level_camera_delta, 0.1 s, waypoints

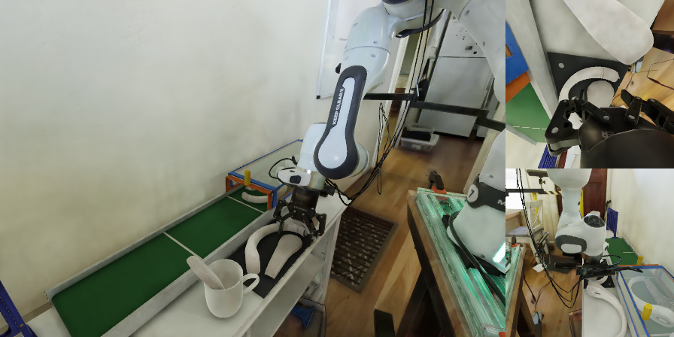R 122 495 573, -23 93 -28, 85 4 -53, 87. Camera 514, 0 42 91, 100 0 0

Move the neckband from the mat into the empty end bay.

R507484499500501500499
